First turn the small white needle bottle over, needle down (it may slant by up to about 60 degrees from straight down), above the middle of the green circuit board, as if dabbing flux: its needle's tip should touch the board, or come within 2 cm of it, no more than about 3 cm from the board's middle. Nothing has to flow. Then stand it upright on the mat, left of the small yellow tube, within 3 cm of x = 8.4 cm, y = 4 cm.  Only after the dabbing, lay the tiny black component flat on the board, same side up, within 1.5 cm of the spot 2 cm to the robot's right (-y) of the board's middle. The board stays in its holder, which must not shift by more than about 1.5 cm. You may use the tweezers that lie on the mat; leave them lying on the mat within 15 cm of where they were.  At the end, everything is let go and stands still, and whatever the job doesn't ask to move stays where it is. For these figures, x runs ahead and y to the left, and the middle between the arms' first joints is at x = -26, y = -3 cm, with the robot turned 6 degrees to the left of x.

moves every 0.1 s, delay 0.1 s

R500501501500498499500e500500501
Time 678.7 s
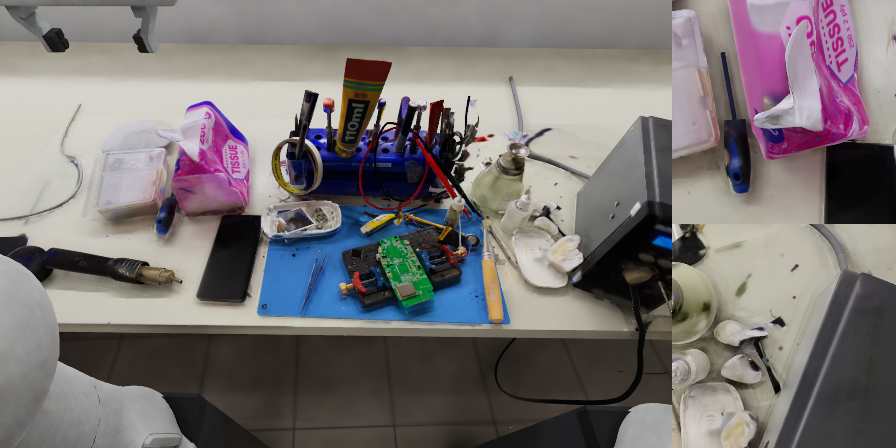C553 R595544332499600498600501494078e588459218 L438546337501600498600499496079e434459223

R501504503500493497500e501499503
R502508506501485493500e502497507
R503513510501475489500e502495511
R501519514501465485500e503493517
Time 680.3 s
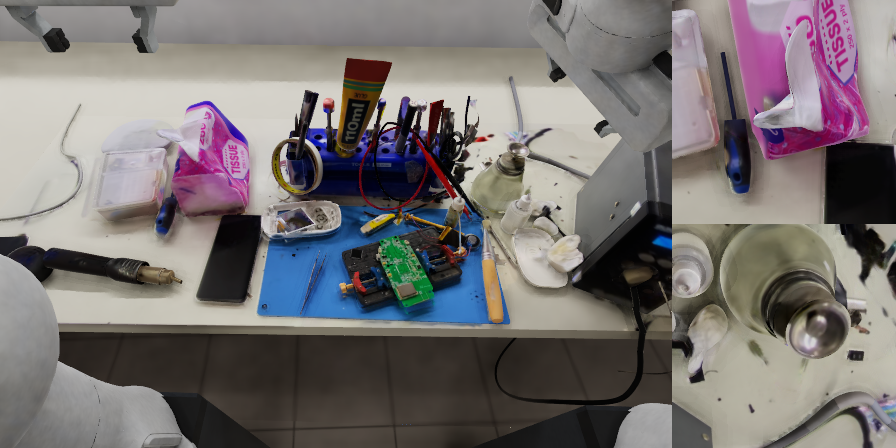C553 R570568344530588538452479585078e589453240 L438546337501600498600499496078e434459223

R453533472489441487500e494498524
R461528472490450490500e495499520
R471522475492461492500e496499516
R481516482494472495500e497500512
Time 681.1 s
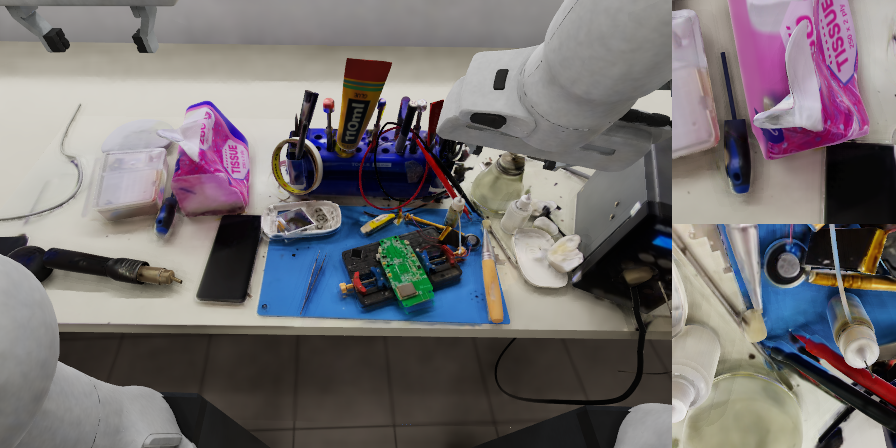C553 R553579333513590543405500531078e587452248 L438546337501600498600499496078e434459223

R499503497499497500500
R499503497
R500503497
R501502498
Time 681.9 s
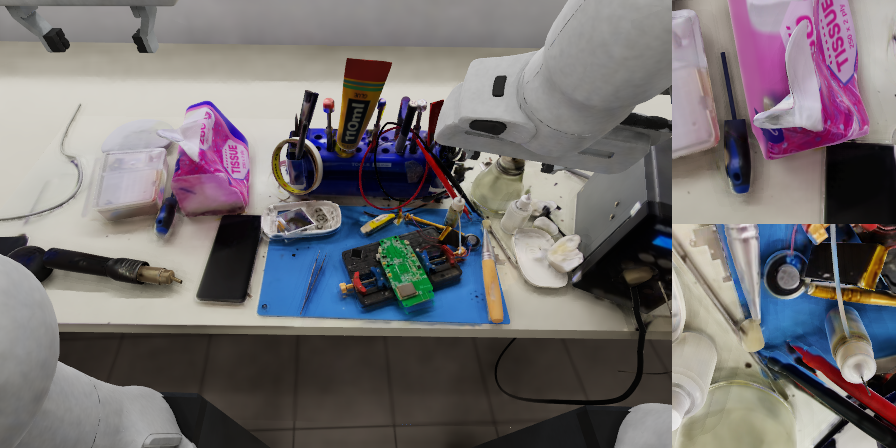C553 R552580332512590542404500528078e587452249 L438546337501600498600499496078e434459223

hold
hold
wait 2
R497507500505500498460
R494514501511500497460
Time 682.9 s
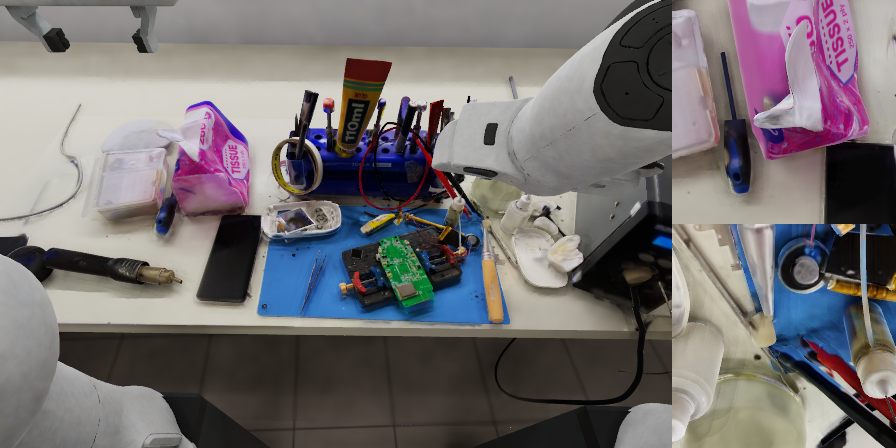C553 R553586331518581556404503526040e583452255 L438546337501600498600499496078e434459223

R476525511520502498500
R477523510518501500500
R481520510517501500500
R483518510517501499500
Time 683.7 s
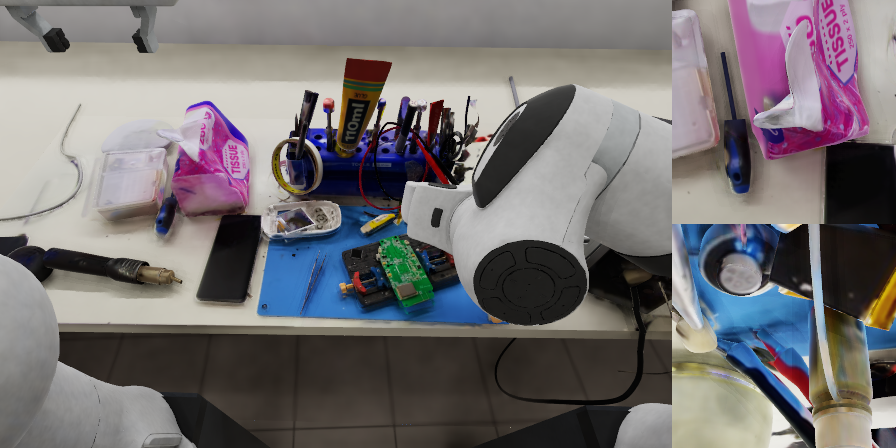C553 R547599332525558578404503528038e572458277 L438546337501600498600499496078e434459223

R487509506512500500500
R487509505511500500500
R488507505509500501500
R489505505507500502500
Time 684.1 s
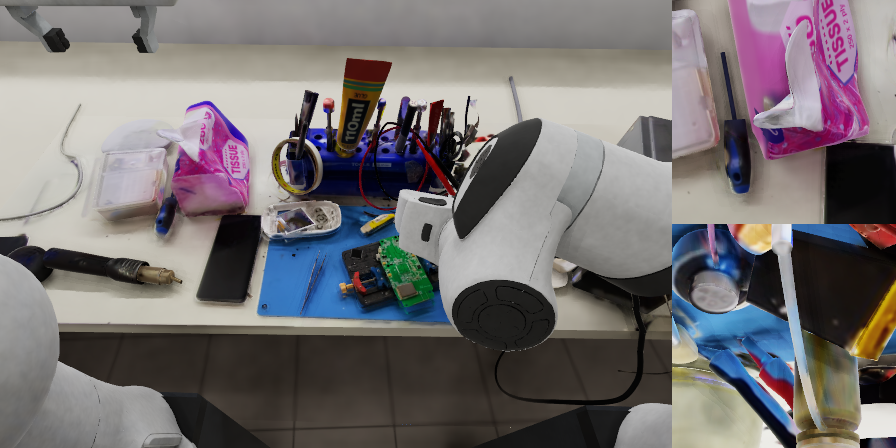C553 R546601333526552581404504529038e569462283 L438546337501600498600499496078e434459223

R491502505506500502500
R492499506506500502500
R492498505506500502500
R492497505506500502500
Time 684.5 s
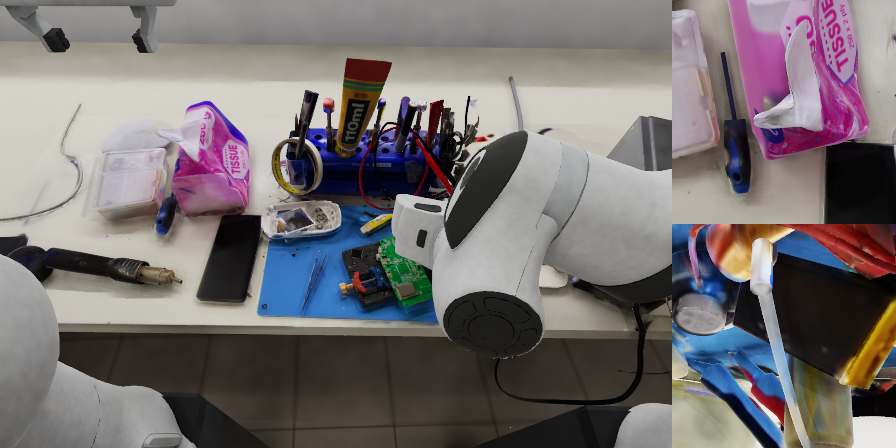C553 R545603333526550583404503529038e567464286 L438546337501600498600499496078e434459223

R493498503504500502500
R496499502
R500500502
R502500502
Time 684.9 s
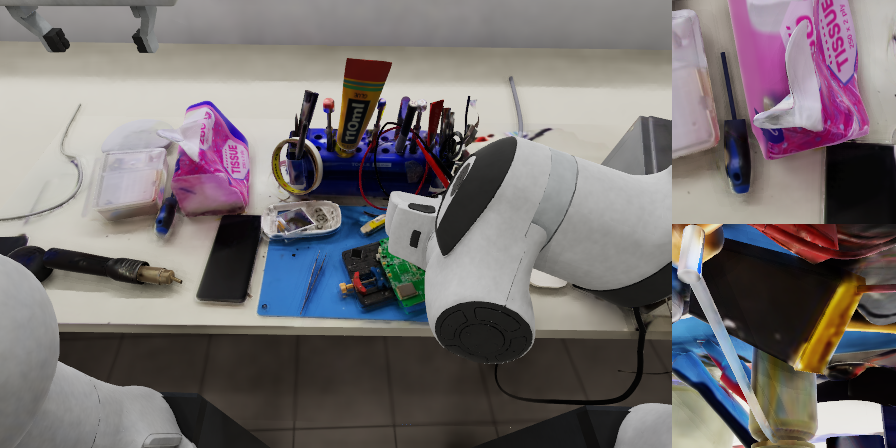C553 R543602333525547584404500528038e566464286 L438546337501600498600499496078e434459223

R502500502
R502500501
hold
hold
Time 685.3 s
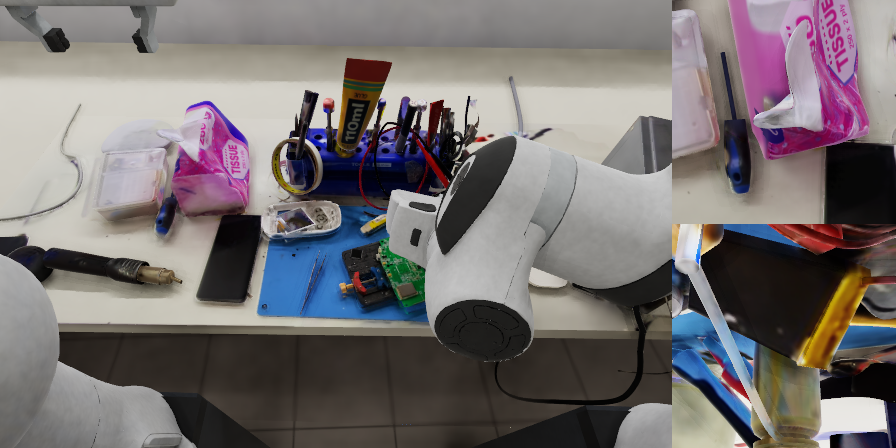C553 R543602334526547584404500529038e566464287 L438546337501600498600499496078e434459223

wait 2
R502507507
R504513515
R506517520
R506520521
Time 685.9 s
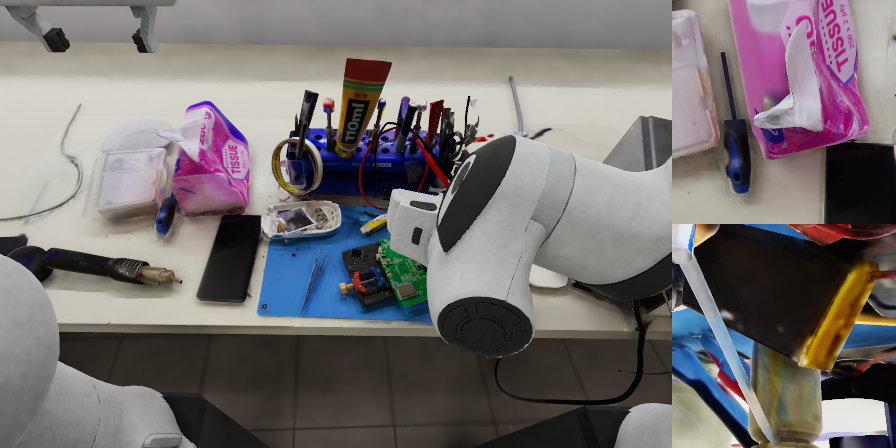C553 R544604337525547585404500528038e566466289 L438546337501600498600499496078e434459223

R504516516
R503512511
R502507506
R501503503
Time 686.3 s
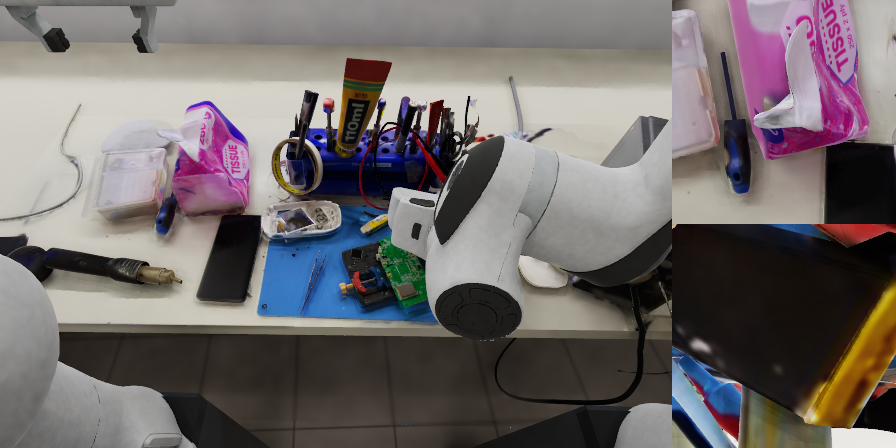C553 R545607340525547585404501528038e565468293 L438546337501600498600499496078e434459223

R501501502500501501495
R501500502500501501495
R501500502500500501493
R501500501500500500493
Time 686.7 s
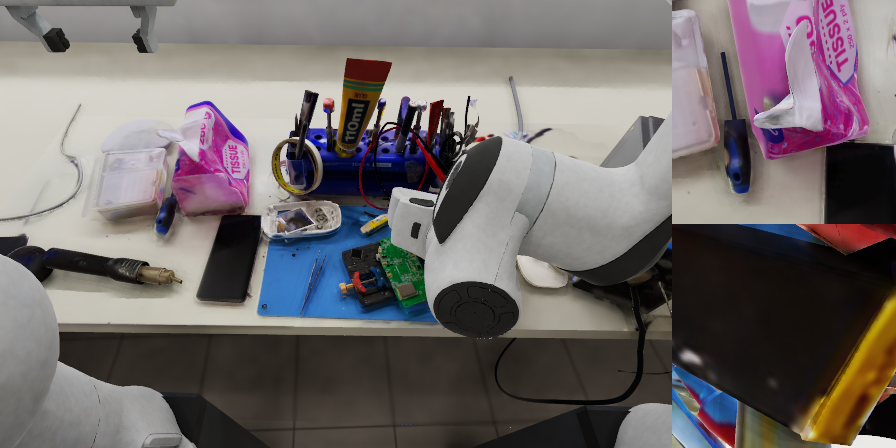C553 R545608341525547584404500529030e565469294 L438546337501600498600499496078e434459223

R500500500500500500493
R499500499500500500493
R499500499500500500493
R499500499500500500493
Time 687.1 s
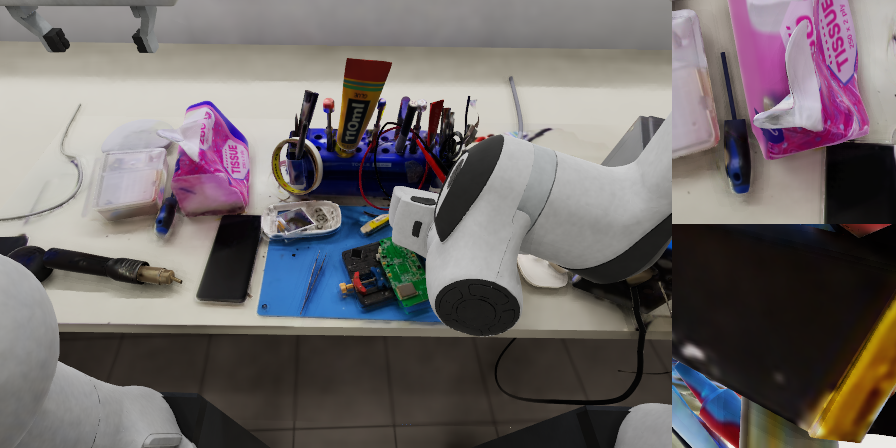C553 R545608341525547584404500529018e566469295 L438546337501600498600499496078e434459223

R500500499500500500495
R500500500500500500495
R500491499500499499506
R500483498500499497500
R496474494498497492500
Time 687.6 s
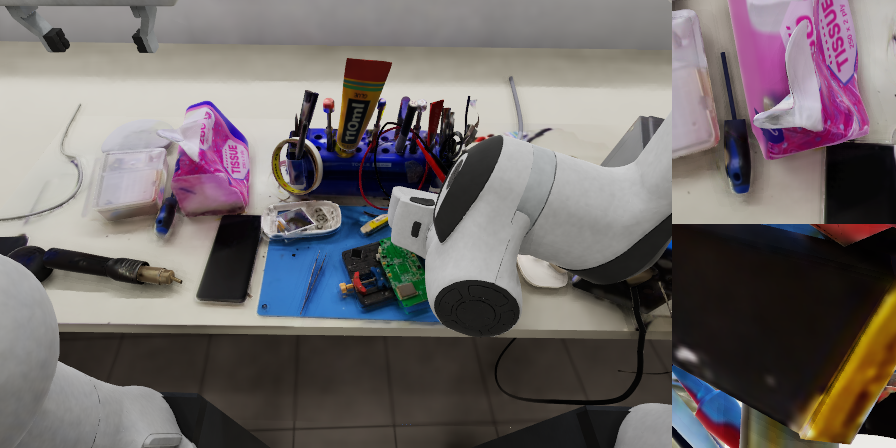C553 R545608341525547584404500528017e566469294 L438546337501600498600499496078e434459223

R494466490497496486500
R490463484495494480500
R486463480493493477500
R483464477493492475500
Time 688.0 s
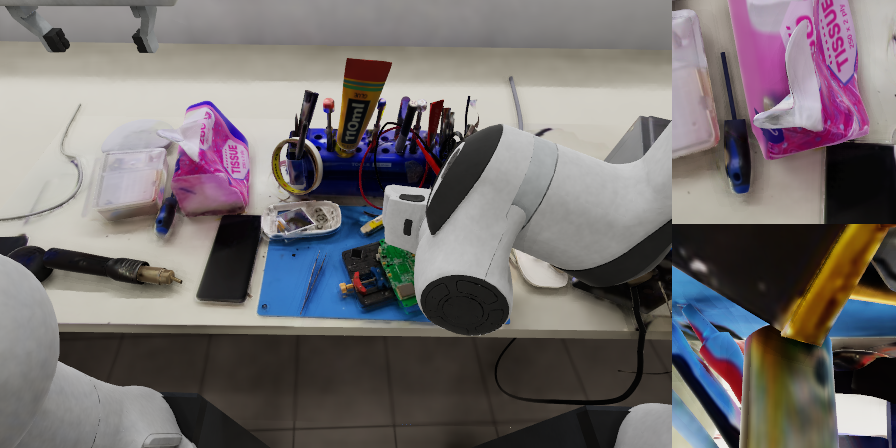C553 R542602339528546584404513525017e566466289 L438546337501600498600499496078e434459223

R482466476492492474500
R484469478493492476500
R486471481494493478500
R493478488489485465500
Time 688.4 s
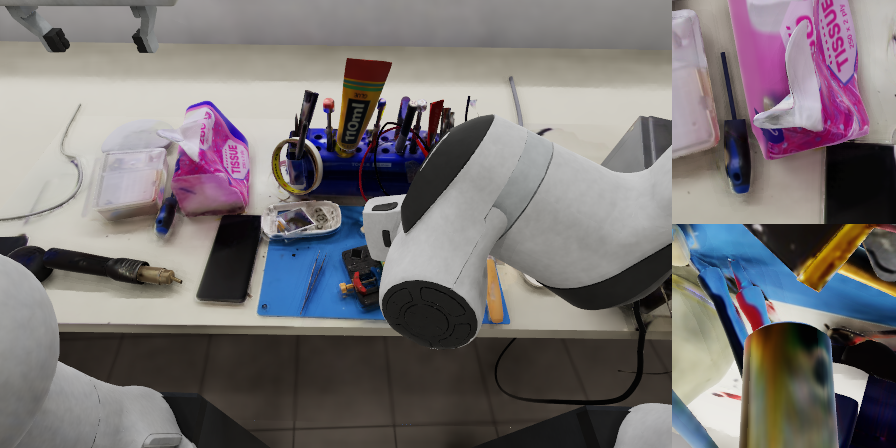C553 R536595334533545583408536517017e565462281 L438546337501600498600499496078e434459223

R497484492482476451500
R501488496477470440500
R502491497474467434500
R503491497473466432500
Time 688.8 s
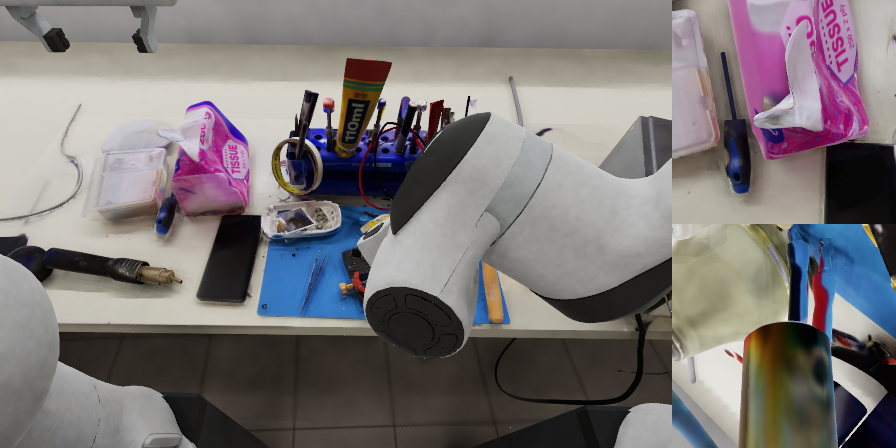C553 R534592332534544583433573489017e565461278 L438546337501600498600499496078e434459223

R502491497472465430500
R502491497472464428500
R502491497471463427500
R502491497471462426500
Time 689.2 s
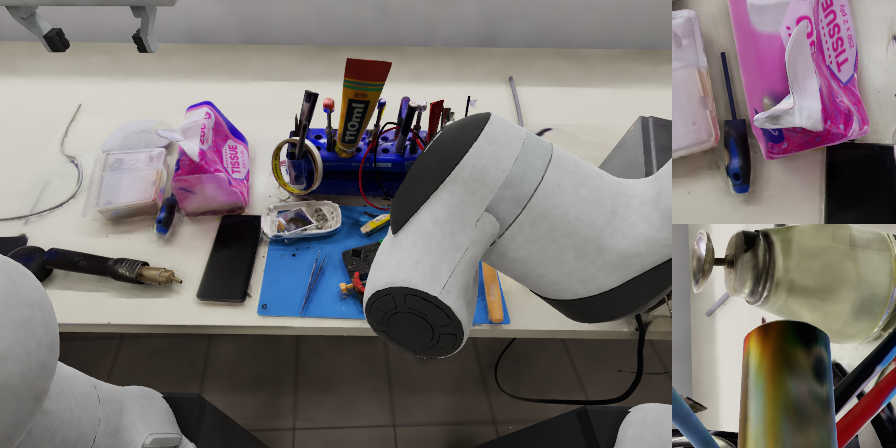C553 R535592332534544583498589454017e565461278 L438546337501600498600499496078e434459223

R502491497470462425500
R500496494476471440500
R497501491482480455500
R491509487487487466500
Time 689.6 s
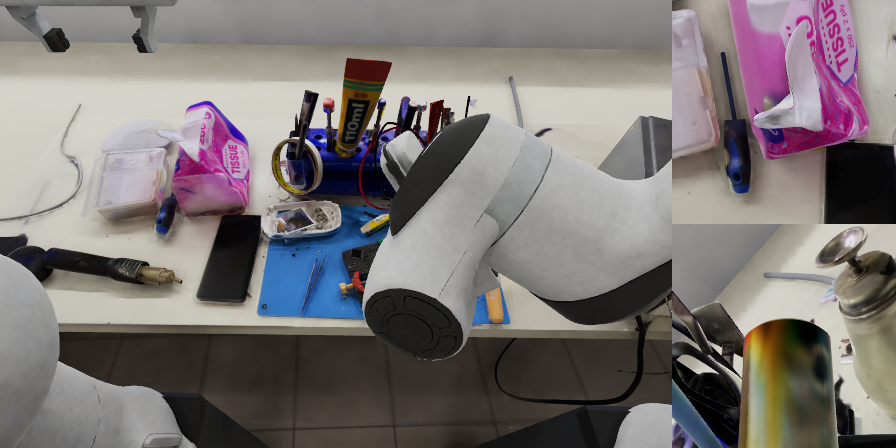C553 R535592331535543583566552446017e564461279 L438546337501600498600499496078e434459223

R486518484489492472500
R482525482490494473500
R480530482490495474500
R484524487492497480500
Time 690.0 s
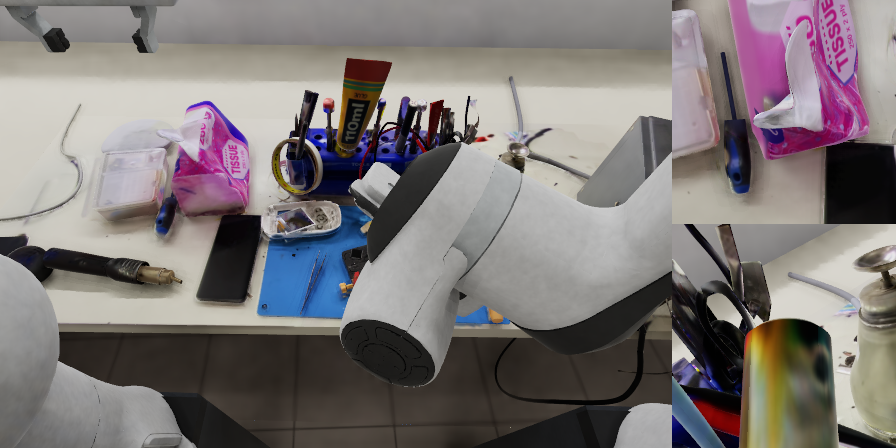C553 R532596327537542583580531448017e560464281 L438546337501600498600499496078e434459223

R486523488493498482500
R488519490493498483500
R488517490494498484500
R490513492495499488500
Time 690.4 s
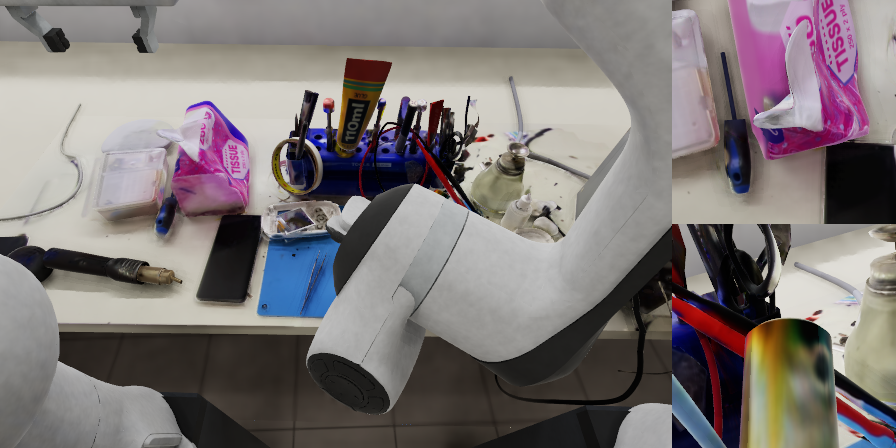C553 R528603323541540582586513450017e553471288 L438546337501600498600499496078e434459223

R493512494496499490500
R495510496497499492500
R497509497498500492500
R497509498498500493500
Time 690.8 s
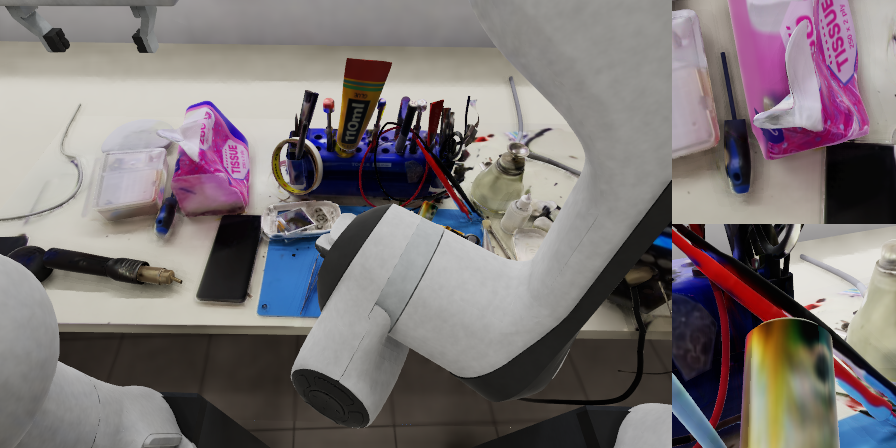C553 R526606322542540581587507451017e549475290 L438546337501600498600499496078e434459223

R497507499498500494500
R498507499498500495500
R498507499498500495500
R498506500499500495500
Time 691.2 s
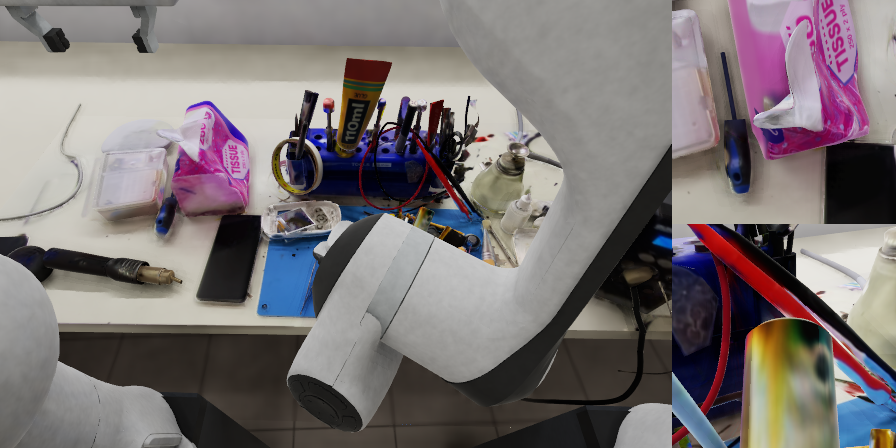C553 R526609321543540581587504452017e548477292 L438546337501600498600499496078e434459223

R498503500499500496500
R498501500500499496500
R499500501500499496500
R499499501500499497500
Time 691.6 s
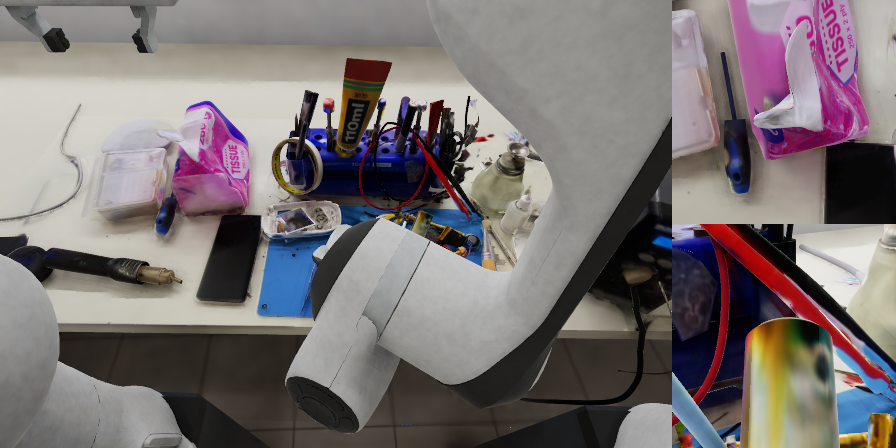C553 R525610321544540581587502452017e547479293 L438546337501600498600499496078e434459223

R498499501500499497500
R498499500
hold
hold
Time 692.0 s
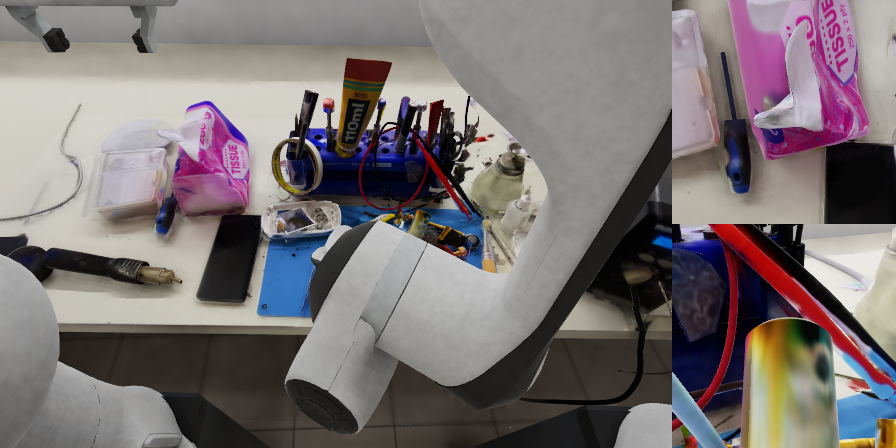C553 R525610321543539581588500453017e546479292 L438546337501600498600499496078e434459223

hold
hold
hold
hold
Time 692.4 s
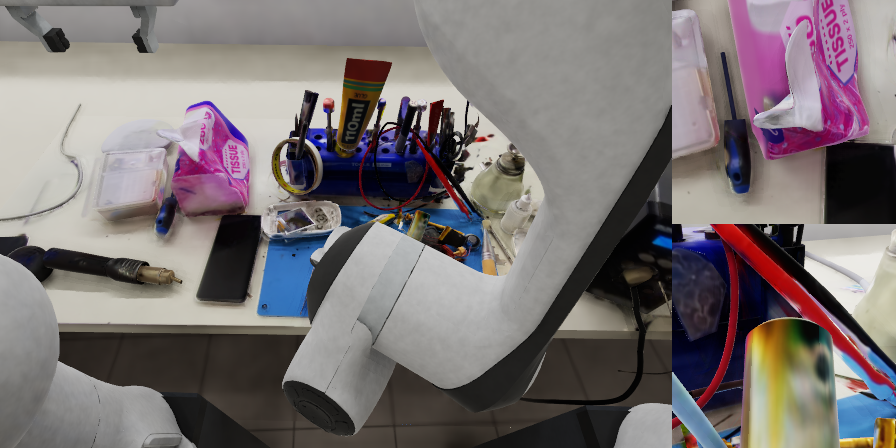C553 R525610321544539581588500452017e546478291 L438546337501600498600499496078e434459223

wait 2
R499491501500501502500
R498483502501502504500
R494474506504504510500
R490467509506505515500
R487465511507505521500
R487465512508506525500
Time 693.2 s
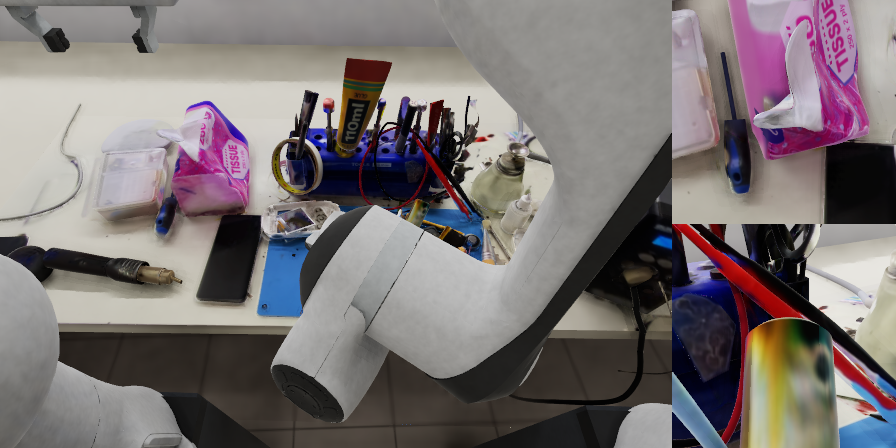C553 R523605323544538581586508449017e548475289 L438546337501600498600499496078e434459223

R488466513508506526500
R490467512508507527500
R493470510508506524500
R495473508507505522500
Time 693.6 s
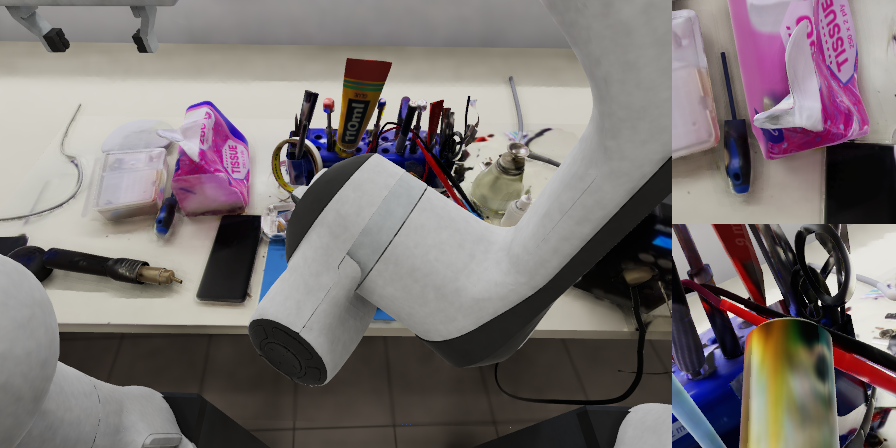C553 R517596328540541582578531446017e553469284 L438546337501600498600499496078e434459223

R499482503514514535500
R503490499520521547500
R505496496517519541500
R506499495519522547500
